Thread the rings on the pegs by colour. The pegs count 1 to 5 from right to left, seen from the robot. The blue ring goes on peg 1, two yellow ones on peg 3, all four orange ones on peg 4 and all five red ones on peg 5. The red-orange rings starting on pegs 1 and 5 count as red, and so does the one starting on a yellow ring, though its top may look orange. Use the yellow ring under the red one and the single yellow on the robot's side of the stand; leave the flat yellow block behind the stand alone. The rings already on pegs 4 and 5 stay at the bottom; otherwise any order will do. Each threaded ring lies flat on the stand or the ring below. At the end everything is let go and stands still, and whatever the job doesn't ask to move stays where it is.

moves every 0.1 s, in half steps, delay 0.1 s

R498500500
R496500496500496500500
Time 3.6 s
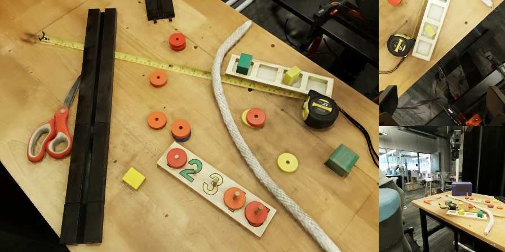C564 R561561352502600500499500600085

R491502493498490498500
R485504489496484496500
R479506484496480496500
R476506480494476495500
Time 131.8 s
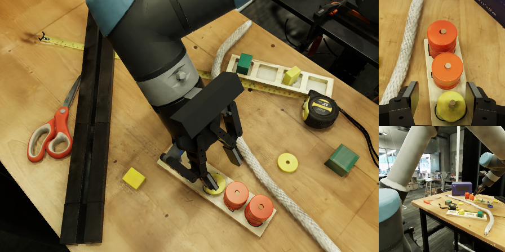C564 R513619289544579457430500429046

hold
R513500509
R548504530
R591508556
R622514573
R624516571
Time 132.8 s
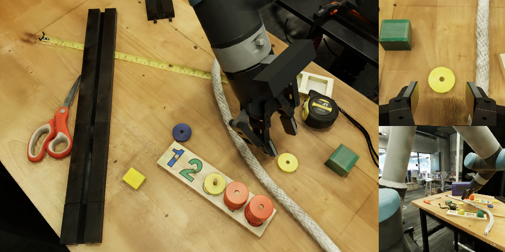C564 R538622303544579457430500429046

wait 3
R506510497
R511516491
R513518489
R511516489
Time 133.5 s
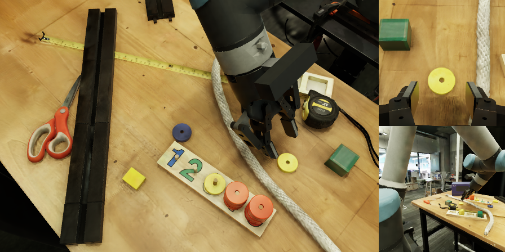C564 R539623303543579457430500429046

R511518491
R511518491
R513518493
R511514493
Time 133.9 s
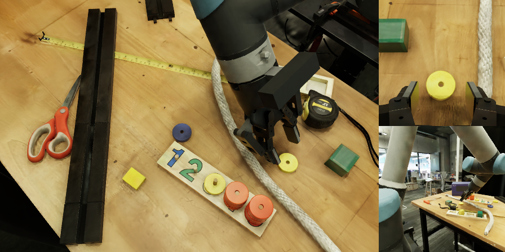C564 R540626301543579457430500429046

R511514493
R509512493
R508512495
R508512495
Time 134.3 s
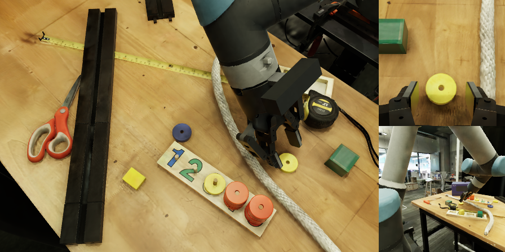C564 R541628300543579457430500429046

R508512495
R508510495
R506510497
R506508497
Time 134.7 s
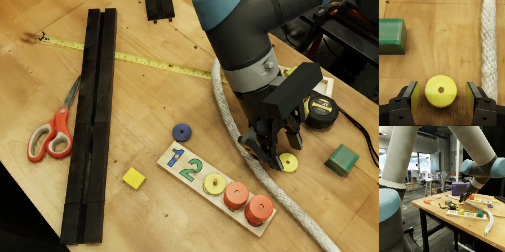C564 R542629299543579457430500429046

R506508497
R508508495
R508508497
R508508497
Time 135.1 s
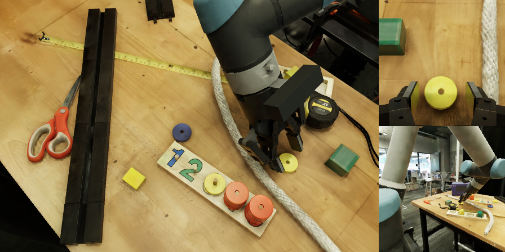C564 R542630299543579457430500429046

R506508497
R506508497
R506508497
R506508497
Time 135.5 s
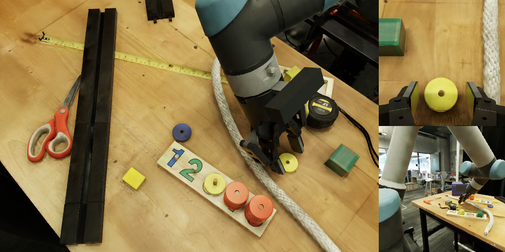C564 R543630299543579457430500429046

R506508497
R506508497
R506506497
R504504498
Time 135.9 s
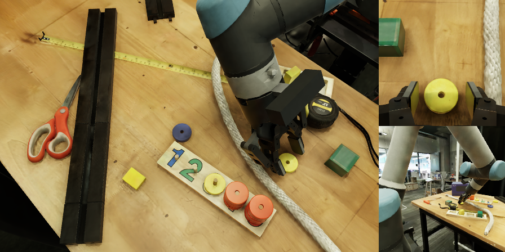C564 R543631298543579457430500429046

R504504498
R504504498
R502502498
hold
hold
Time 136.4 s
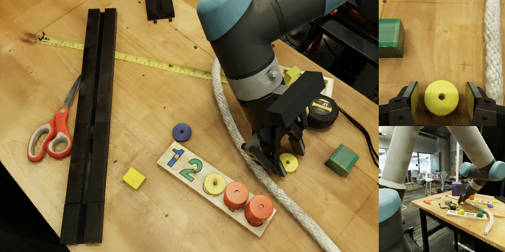C564 R543632298544579457430500429046

R500500500500500500474
R500500500500500500474
R500500500500500500477
R500498502500500500487
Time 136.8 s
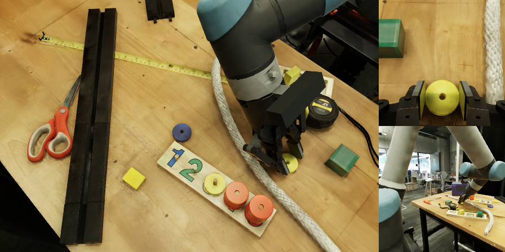C564 R543632298544579457430500429033

R500498500500500500487
R500498500500500500487
R500500500
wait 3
R500494502
R500490502
R498484500
R498480500
R496468500
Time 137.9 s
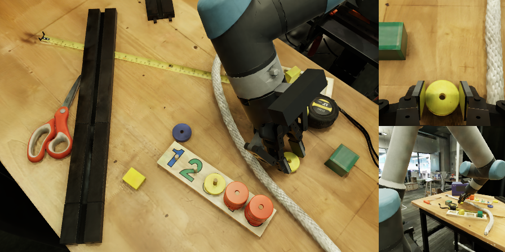C564 R544630298544579457430500429033

R498458500
R476454494
R459456490
R443458487
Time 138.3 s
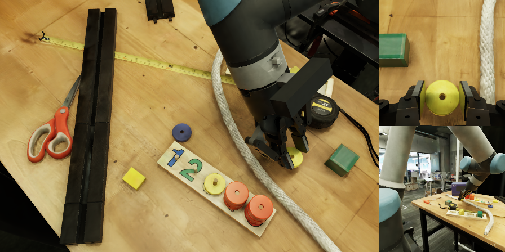C564 R542624298544579457430500429033

R445460489
R462474493
R482490498
hold
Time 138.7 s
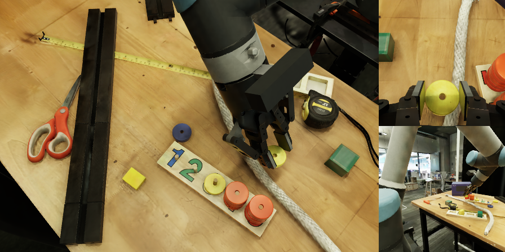C564 R534617296544579457430500429033

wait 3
R482500496
R443500485
R396502475
R368508470
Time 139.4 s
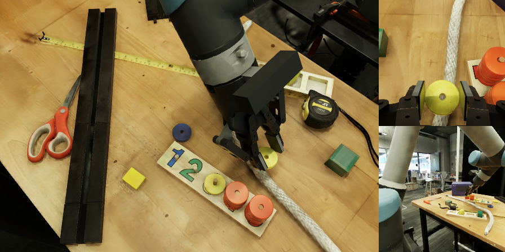C564 R528617294544579457430500429033

R374512475
R409510482
R459506492
R490502499
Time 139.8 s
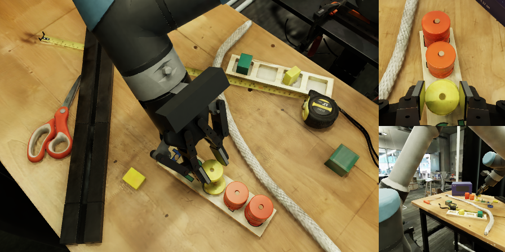C564 R508619290544579457430500429033

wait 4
R506502495
R516506483
R522508480
R515506485
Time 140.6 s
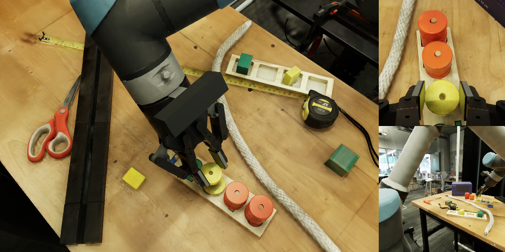C564 R509620288544579457430500429033

R508502495
R504500498
R504500498
R502500498
R502498496
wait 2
